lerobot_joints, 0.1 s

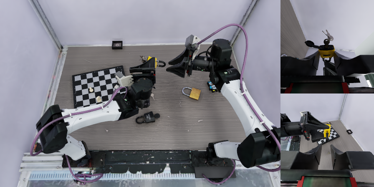R joints 10 73 66 -8 -62 -15, 309 -96 337, 27 95 -12, 96 -27 2, 33. L joints -62 86 61 19 -60 -100, 325 -21 328, 100 -3 -6, 7 8 99, 44. Camera -172 12 953, 49 2 -87, 0 -100 -3
{"right_j1.pos": 10.5, "right_j2.pos": 73.3, "right_j3.pos": 66.4, "right_j4.pos": -8.1, "right_j5.pos": -62.2, "right_j6.pos": -14.9, "right_grip.pos": 37, "left_j1.pos": -62.1, "left_j2.pos": 86.5, "left_j3.pos": 61.4, "left_j4.pos": 18.6, "left_j5.pos": -60.0, "left_j6.pos": -100.0, "left_grip.pos": 51}

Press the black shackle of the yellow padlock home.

{"right_j1.pos": 12.8, "right_j2.pos": 74.5, "right_j3.pos": 66.7, "right_j4.pos": -5.2, "right_j5.pos": -59.4, "right_j6.pos": -14.9, "right_grip.pos": 38, "left_j1.pos": -62.1, "left_j2.pos": 86.5, "left_j3.pos": 61.4, "left_j4.pos": 18.5, "left_j5.pos": -60.0, "left_j6.pos": -100.0, "left_grip.pos": 0}
